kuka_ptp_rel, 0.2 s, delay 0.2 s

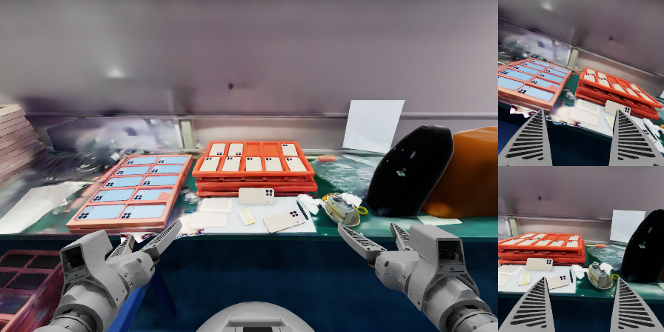R joints -143 4 9 -168 4 -25 7, 218 -267 274, 94 -2 -35, -1 -100 3, 119. L joints 140 -18 -10 -167 -16 31 -12, 218 264 260, 93 1 -36, 12 -95 30, 119. Base. Camera -117 26 676, 84 0 -54, 0 -100 0

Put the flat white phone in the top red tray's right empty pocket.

R: GRIP(118.8)
L: GRIP(119.0)
SET_base({forward 9.1, left 3.2, turn_left 0.00})
